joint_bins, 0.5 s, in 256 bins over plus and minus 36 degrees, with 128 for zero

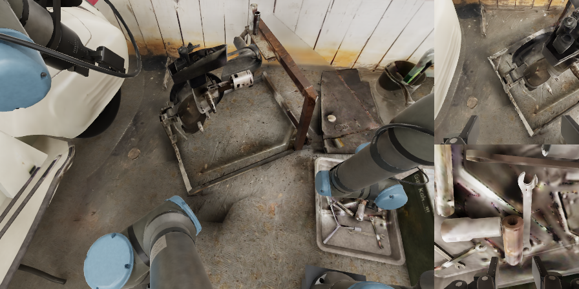R joints -85 -128 -137 -23 63 -57, 345 -506 50, -20 -46 -86, 91 -40 0, 40. L joints -45 -54 -110 -86 72 40, 372 346 603, 46 -1 -89, 3 -100 2, 88. Camera 33 4 944, 48 14 -87, 17 -98 -7

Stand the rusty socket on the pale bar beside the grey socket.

133 110 126 151 125 123 119 128 128 128 128 128 128 255
